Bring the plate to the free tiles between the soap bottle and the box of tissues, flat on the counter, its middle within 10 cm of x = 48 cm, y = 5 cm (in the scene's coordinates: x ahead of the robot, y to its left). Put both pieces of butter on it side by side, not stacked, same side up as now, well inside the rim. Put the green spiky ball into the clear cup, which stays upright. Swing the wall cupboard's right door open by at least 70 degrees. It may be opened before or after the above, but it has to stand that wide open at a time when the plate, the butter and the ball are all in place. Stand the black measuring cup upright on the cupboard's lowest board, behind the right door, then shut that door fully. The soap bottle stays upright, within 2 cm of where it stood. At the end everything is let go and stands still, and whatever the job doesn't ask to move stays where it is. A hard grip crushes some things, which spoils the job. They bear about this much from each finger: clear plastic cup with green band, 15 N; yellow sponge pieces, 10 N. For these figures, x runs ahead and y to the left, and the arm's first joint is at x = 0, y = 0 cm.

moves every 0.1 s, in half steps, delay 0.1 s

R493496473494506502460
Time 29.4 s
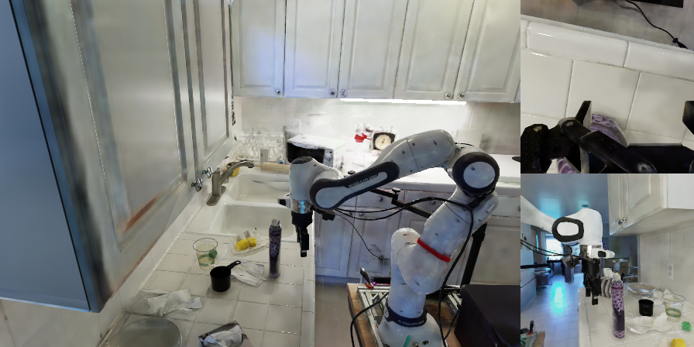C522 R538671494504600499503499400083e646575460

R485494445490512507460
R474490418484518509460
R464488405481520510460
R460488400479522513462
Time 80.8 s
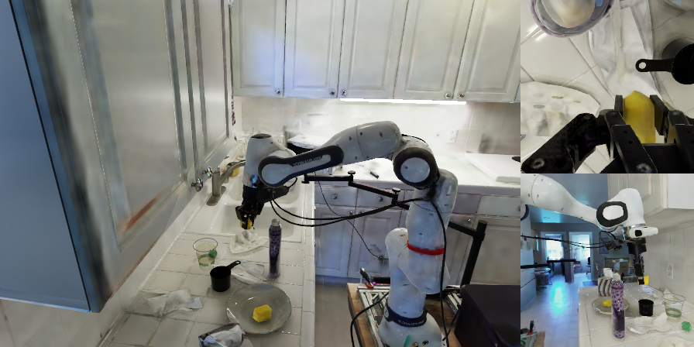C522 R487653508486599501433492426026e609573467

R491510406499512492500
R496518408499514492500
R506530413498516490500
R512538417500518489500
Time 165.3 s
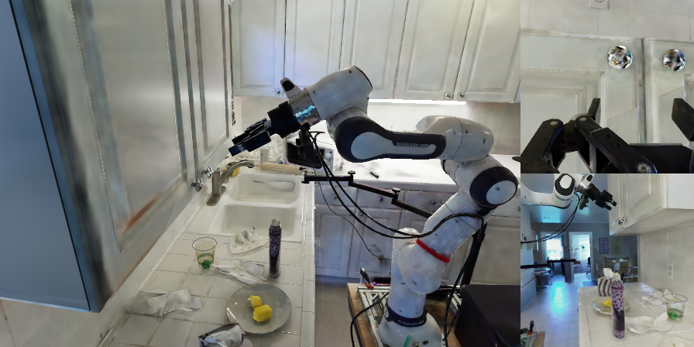C522 R481556439413549503497502400072e644575449

R526510511496504495500
R520510511496504495500
R514512512497502497500
R508512514
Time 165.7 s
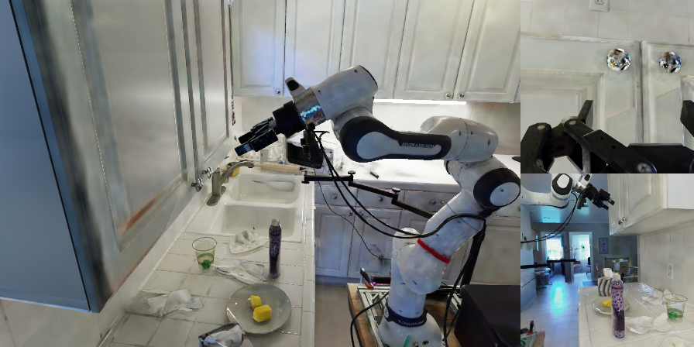C522 R483556438413549504497502400080e646576449

R505512513
R504510514
R503510512
R502508510
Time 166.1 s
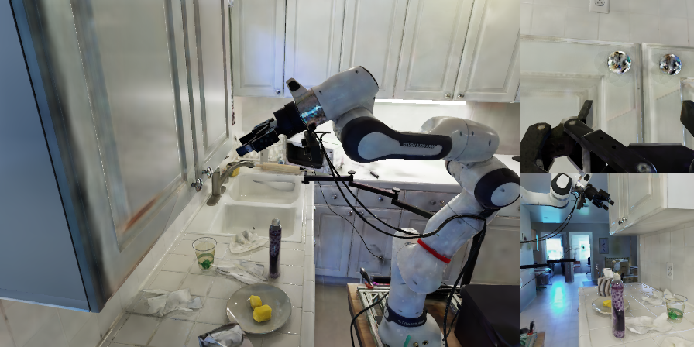C522 R484557439413549504497501400080e647576449

R502506506
R503504503
hold
hold
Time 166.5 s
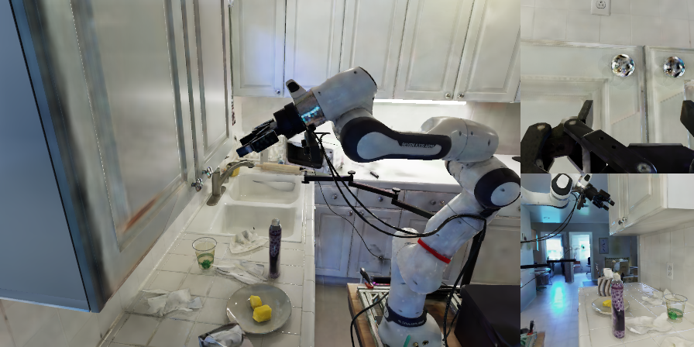C522 R484557440413550504496500400080e647576449

hold
hold
hold
hold
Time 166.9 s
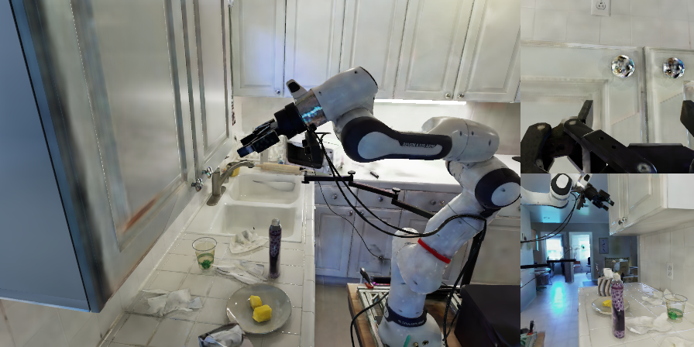C522 R485558440413550504496500400080e648576449

hold
hold
hold
hold
